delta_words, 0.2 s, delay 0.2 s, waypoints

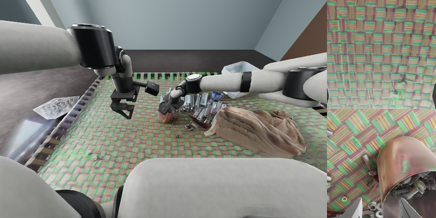R 47 449 424, -11 99 11, -78 -16 60, 32. L -123 285 281, -1 100 -2, 0 -2 -100, 89. Base. Camera 633, 0 72 69, 100 -1 0

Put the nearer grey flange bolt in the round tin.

R right 21 down 11 near 25 tipnear 1 ccw 14 tipright 3 open 1 L right 0 tipaway 0 B500500499
